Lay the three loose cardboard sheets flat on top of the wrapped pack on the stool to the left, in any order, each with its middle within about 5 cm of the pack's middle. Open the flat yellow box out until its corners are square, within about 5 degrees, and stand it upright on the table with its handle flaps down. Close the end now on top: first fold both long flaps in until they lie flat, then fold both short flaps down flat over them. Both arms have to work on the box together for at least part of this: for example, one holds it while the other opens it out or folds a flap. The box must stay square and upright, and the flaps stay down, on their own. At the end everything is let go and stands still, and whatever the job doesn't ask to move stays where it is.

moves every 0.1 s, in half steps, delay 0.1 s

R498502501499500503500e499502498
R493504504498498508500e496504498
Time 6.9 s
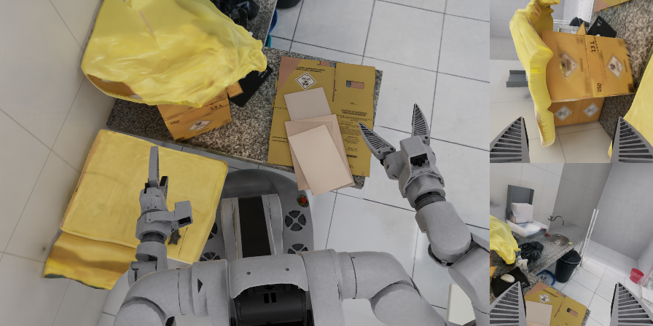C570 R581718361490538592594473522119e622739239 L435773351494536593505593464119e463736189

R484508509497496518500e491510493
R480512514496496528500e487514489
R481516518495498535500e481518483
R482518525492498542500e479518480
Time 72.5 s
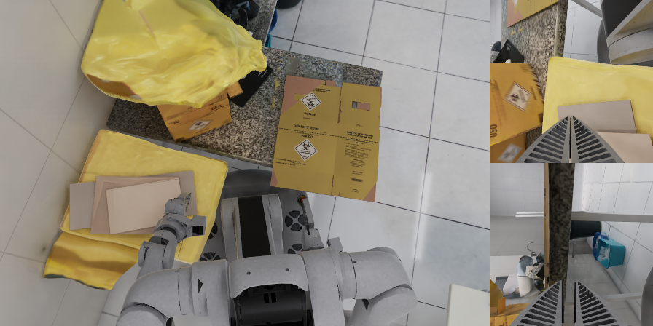C570 R550868347486515598502599485015e551771241 L447829343510573568492568428000e446753200

R504502500
R504500500
hold
hold
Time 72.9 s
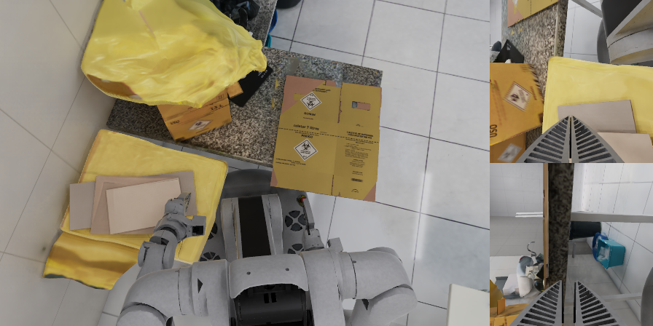C570 R551868347487515598502599485015e551771242 L447829343510573568492568428000e446753200

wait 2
R500502512
R498502524
R498502532
R498502532
R498502532
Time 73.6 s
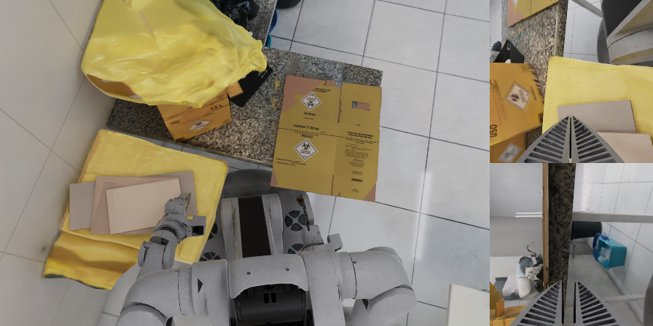C570 R550868352487515598502599485015e551771244 L447829343510573568492568428000e446753200

R498502532
R498494524
R500484519
R498476508
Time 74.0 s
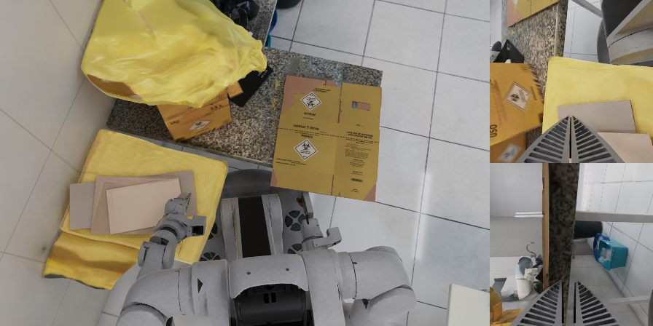C570 R551867357487515598502599485015e550772244 L447829343510573568492568428000e446753200

R496472500
R496480486
R500486477
R502496471
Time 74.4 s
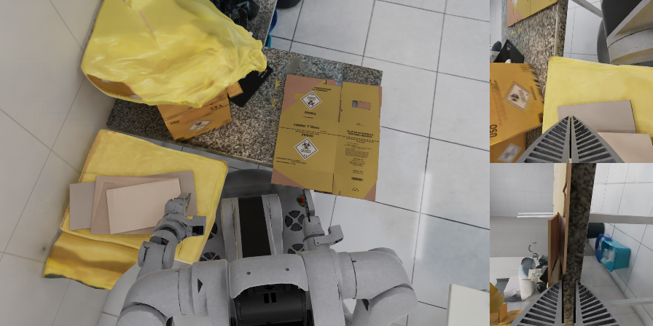C570 R551862356487515598503599485015e551770239 L447829343510573568492568428000e446753200

R501500469
R507500473
R514500476
R522498482
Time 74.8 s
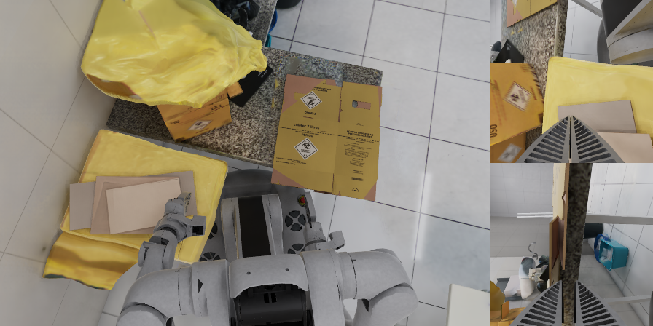C570 R552862351487515598502599485015e552768235 L447829343510573568492568428000e446753200

R529498490
R531498493
R531498493
R531498493
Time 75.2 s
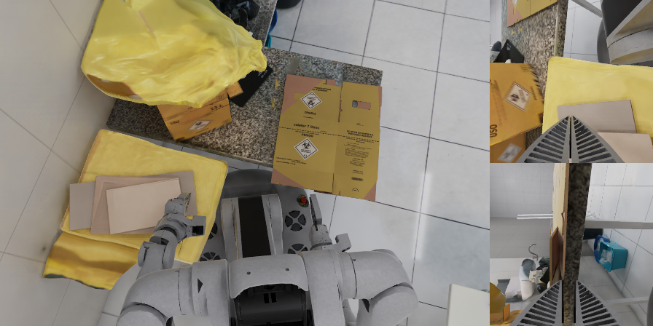C570 R558862349487515598502599485015e554768234 L447829343510573568492568428000e446753200

R529498494
R529498494
R529498494
R519500496
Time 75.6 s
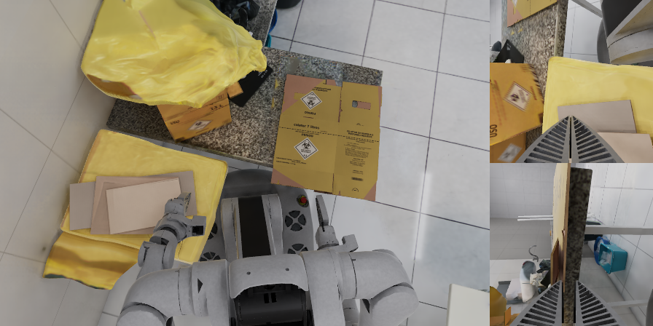C570 R564861348487515598502599485015e557769234 L447829343510573568492568428000e446753200

R515500503
R517500509
R512500509
R504498514
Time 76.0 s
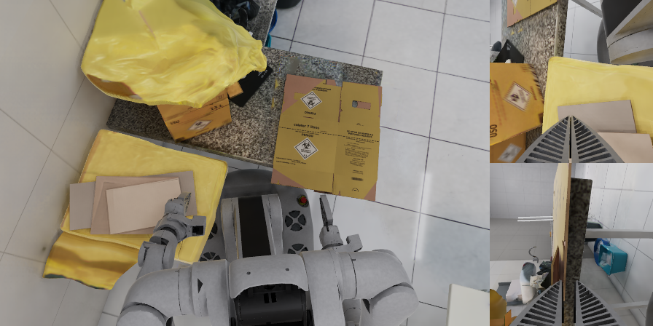C570 R566861349487515598502599485015e559769234 L447829343510573568492568428000e446753200

R501498518
R502496522
R502498515
R504498514
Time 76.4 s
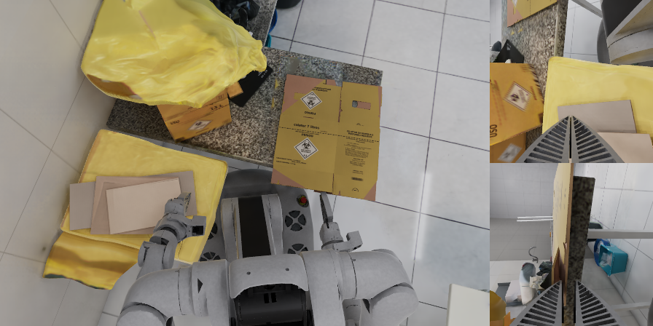C570 R566861352487515598502599485015e559769235 L447829343510573568492568428000e446753200

R502498515
R502498515
R502498515
R501498513
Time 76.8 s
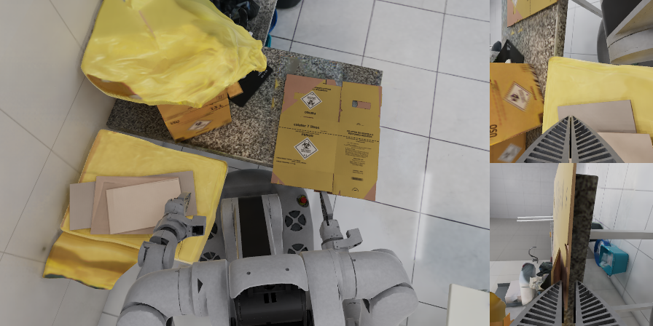C570 R566861354487515598502599485015e559770236 L447829343510573568492568428000e446753200

R503498512
R502498511
R502498511
R502498511
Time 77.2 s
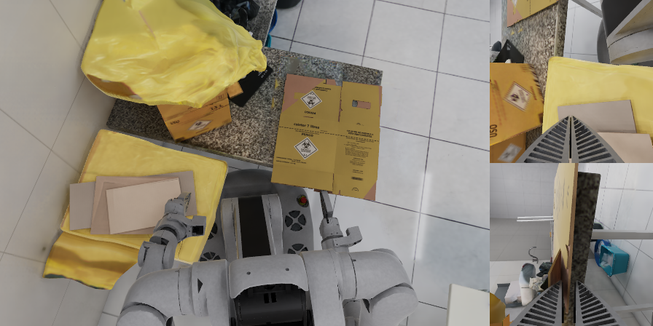C570 R566861356487515598502599485015e559770237 L447829343510573568492568428000e446753200

R502498511
R502498511
R503498512
R502498511
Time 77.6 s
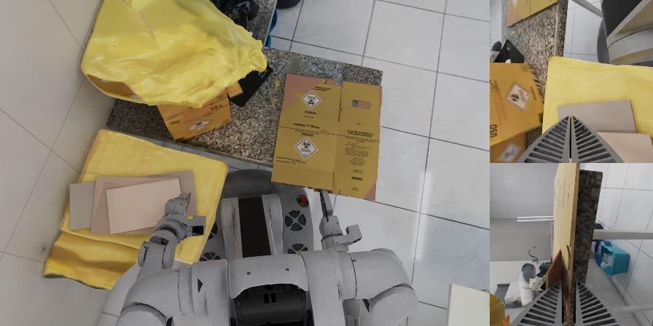C570 R566861357487515598502599485015e559770237 L447829343510573568492568428000e446753200

R502494511501500502495
R503492512501500502495
R503492510500500500487
R503494505500500500490
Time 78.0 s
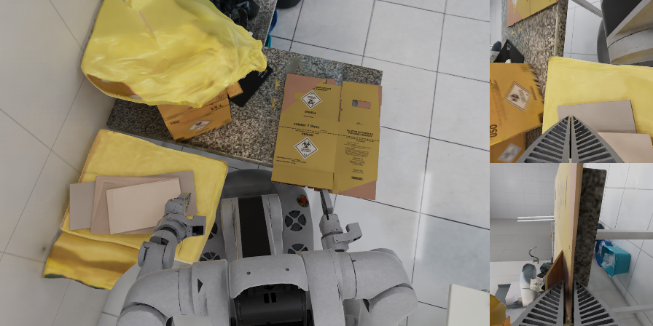C570 R566859359486514598502599486004e559770237 L447829343510573568492568428000e446753200

hold
R502504496
R502504496
R502504496
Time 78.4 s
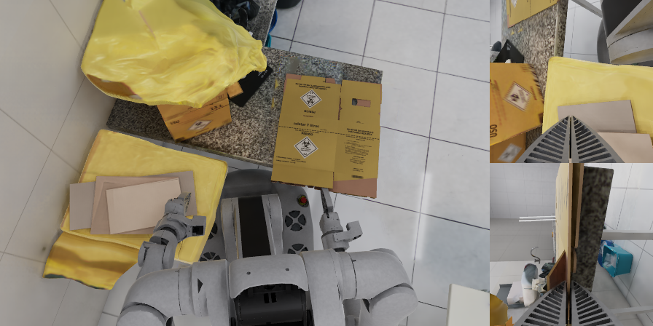C570 R566859360486514598502599486003e559770237 L447829343510573568492568428000e446753200

R502504499
R502504499
R502504499
R502504499
R503500498496500486497
R503494498494500471497
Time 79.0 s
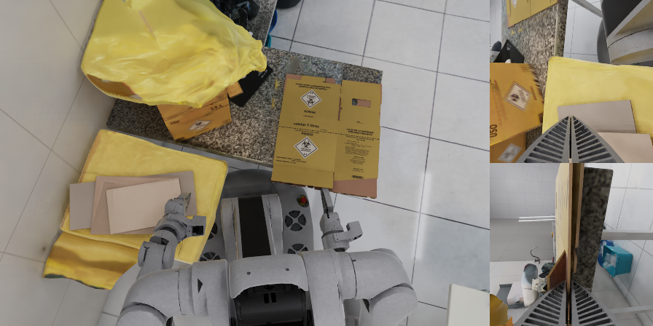C570 R567858360487515598505599485003e559769236 L447829343510573568492568428000e446753200

R509492495495498464497
R511492491495498464497
R517492490495496464497
R520492491493496465497
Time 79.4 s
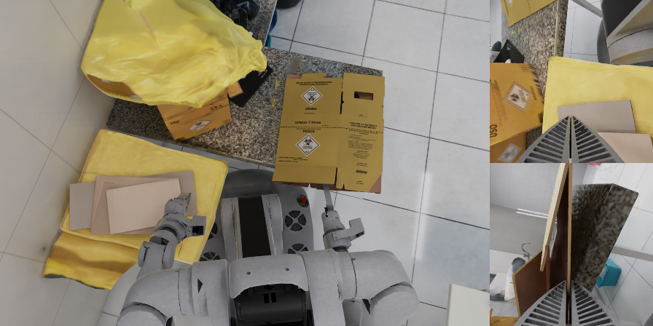C570 R569856359490522597529594482003e558767230 L447829343510573568492568428000e446753200

R523492491495496464497
R523492491495494464497
R523492491495494464497
R524492490495494464497
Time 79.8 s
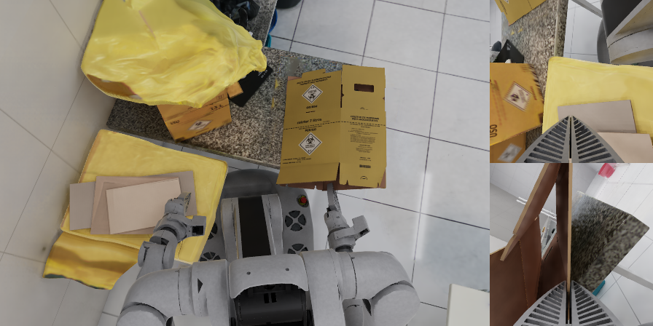C570 R574854358493528596553583480003e559764225 L447829343510573568492568428000e446753200

R523492491497494463497
R518492492497494463497
R515492494498496464497
R512494493498496464497
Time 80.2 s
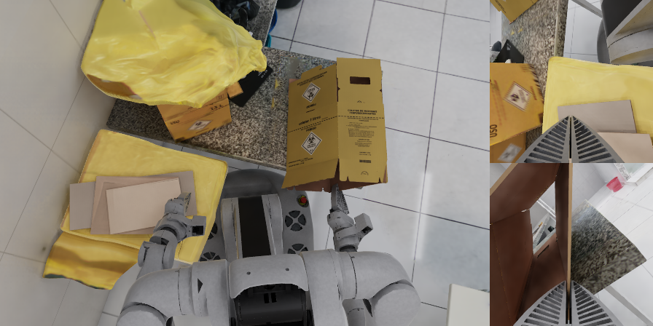C570 R579853357497532595573565480003e561762222 L447829343510573568492568428000e446753200

R504494495498496464497
R501494497498498464497
R495494499499498466497
R487494498499500466497
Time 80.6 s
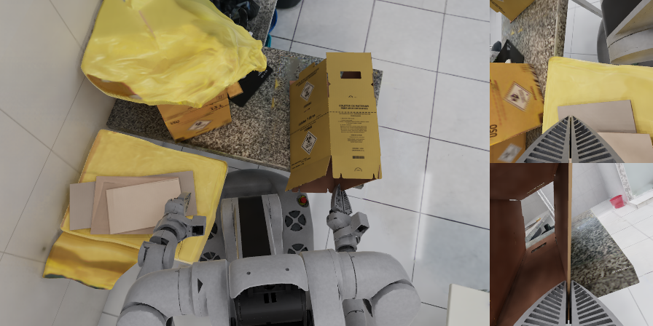C570 R580852356504534594588544481003e559762221 L447829343510573568492568428000e446753200

R484496500499500466497
R480496502499500466497
R481496504500498465497
R480496505501498467497
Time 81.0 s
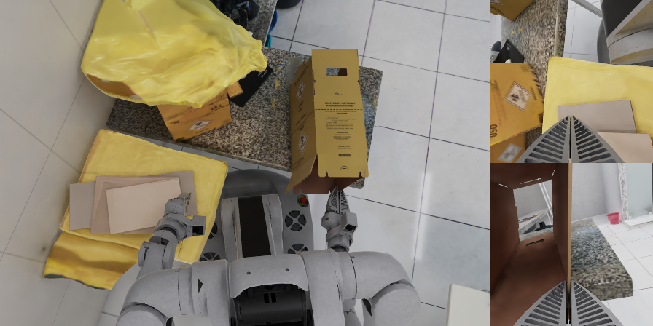C570 R578851356513533594596519480003e555762222 L447829343510573568492568428000e446753200

R480496505500500468497
R478496506499500466497
R481498504500498481497
R487498505
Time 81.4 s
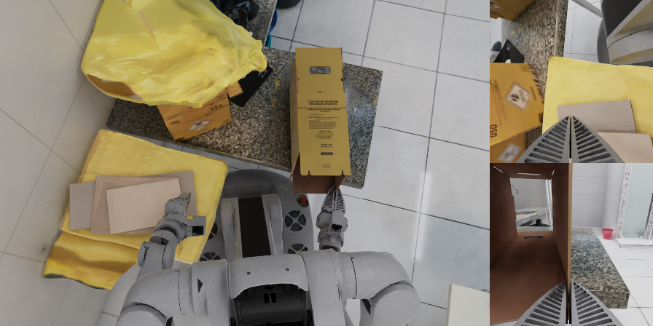C570 R576851356520531593598499480003e552763224 L447829343510573568492568428000e446753200

R489496504501498502531
R489496504500498500531
R490498503500498500522
R489500502
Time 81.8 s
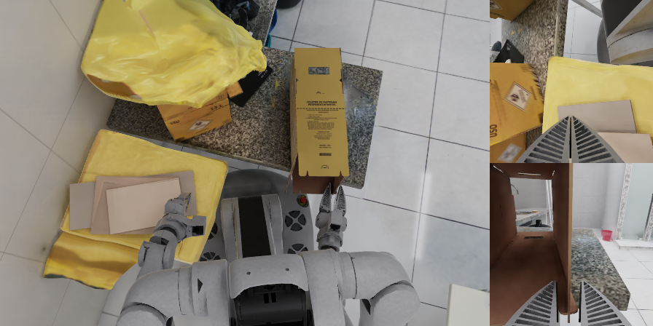C570 R576850356520530593598499480032e552763225 L447829343510573568492568428000e446753200

R492498502
R494500501
R497500502
R494496490
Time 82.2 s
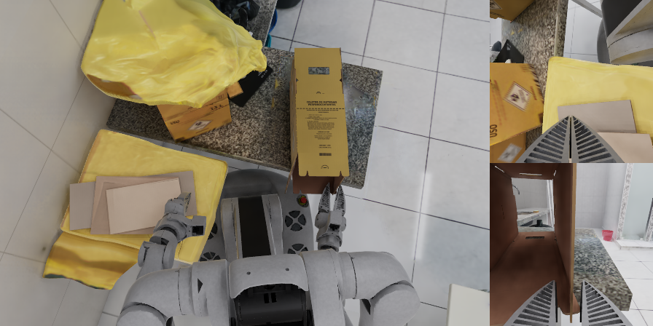C570 R575850356519530593598499480032e552762224 L447829343510573568492568428000e446753200

R492494479
R494492471
R496488470
R499488470
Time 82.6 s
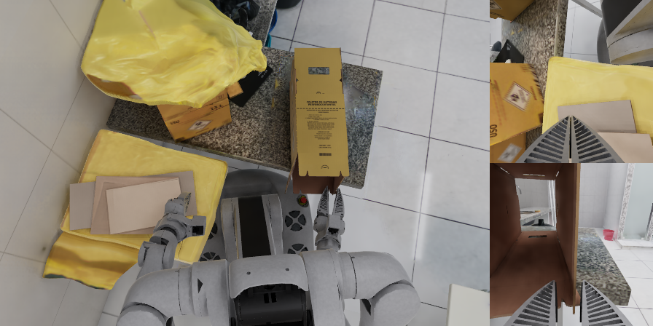C570 R573849352518531593598499481032e551761222 L447829343510573568492568428000e446753200

R497488472502502503500
R495490473502502508500
R494490471501502509500e510486478
R497490472501502509500e512486477
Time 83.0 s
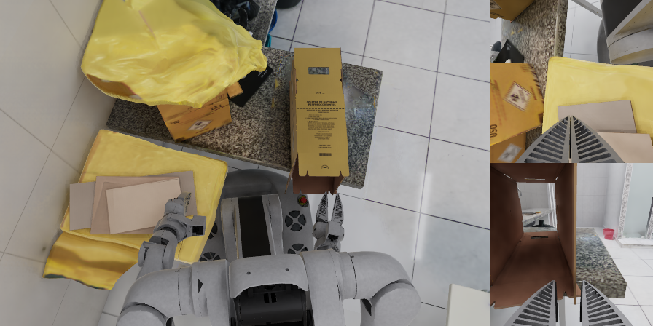C570 R571848346517531593598503481032e551758218 L447829343510573568492568428000e446753200

R499494479502504520500
R492498486503504533500
R490500494503504537500
R492500498502504536500
